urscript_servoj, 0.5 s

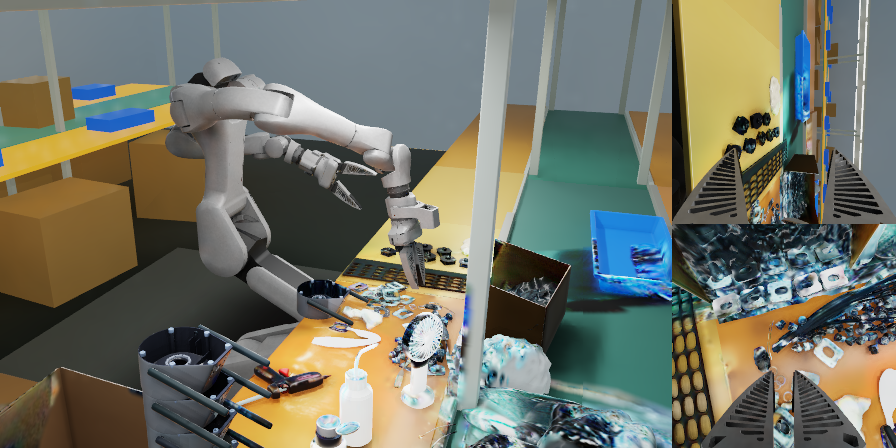R joints 19 -25 -127 -75 172 -22 -53, 633 -140 84, 25 -7 -97, -26 -96 0, 25. L joints 153 -18 -14 -163 -97 21 25, 362 263 192, 93 1 -38, 38 -1 93, 119. Camera 955 -1670 813, -32 88 -34, 94 34 0
servoj([0.3351, -0.4293, -2.2196, -1.3095, 2.9986, -0.3758, -0.9306]) # right
rq_move(202) # right
servoj([2.6638, -0.3194, -0.2439, -2.8386, -1.6931, 0.3721, 0.4449]) # left
rq_move(3) # left

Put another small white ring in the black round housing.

servoj([0.1486, -0.3643, -2.1266, -1.1183, 2.8846, -0.4140, -0.9083]) # right
rq_move(199) # right
